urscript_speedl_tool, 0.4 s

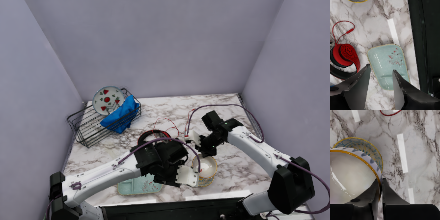R 169 748 377, -46 89 3, 11 3 99, 6. L -1 680 256, 36 93 10, -23 19 -95, 35. Camera 881, -1 75 66, 100 2 0

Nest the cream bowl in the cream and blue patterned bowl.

speedl(in_tool([0.003, -0.003, 0.001, 0.01, 0.00, -0.02]), a=5) # right
rq_move(255) # right
speedl(in_tool([-0.001, -0.001, 0.000, 0.00, 0.00, 0.00]), a=5) # left
rq_move(156) # left
